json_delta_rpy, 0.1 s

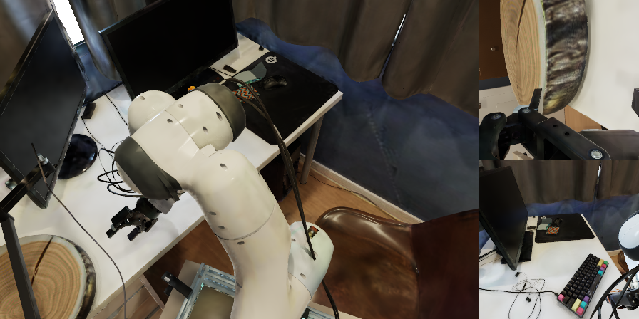R 497 -48 84, 48 75 -45, -23 -39 -89, 88. Camera 0 207 1044, 22 -55 -81, -93 -36 -1

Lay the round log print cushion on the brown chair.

{"arm": {"position": {"x": 4.9, "y": 4.6, "z": -0.9}, "rotation": {"roll": 0.3, "pitch": 0.1, "yaw": -0.1}}}
